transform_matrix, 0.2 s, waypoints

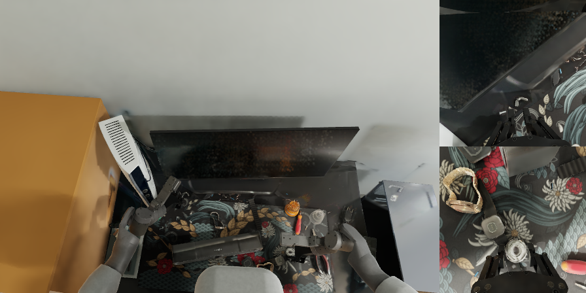R 290 -219 24, 0 43 -90, 100 -2 -1, 34. L 470 223 51, 64 -37 -68, -49 -87 1, 14. Camera 48 51 1325, 45 2 -89, 8 -100 2
right matrix: 0.020 1.000 0.001 0.290 0.903 -0.019 0.430 -0.219 0.430 -0.008 -0.903 0.024; gripper: 0.034
left matrix: 0.595 -0.492 0.635 0.470 -0.330 -0.870 -0.365 0.223 0.732 0.008 -0.681 0.051; gripper: 0.014

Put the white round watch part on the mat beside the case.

right matrix: 0.020 1.000 0.007 0.289 0.902 -0.021 0.431 -0.212 0.431 -0.003 -0.903 0.056; gripper: 0.023
left matrix: 0.592 -0.491 0.639 0.470 -0.327 -0.871 -0.366 0.223 0.736 0.008 -0.677 0.051; gripper: 0.013
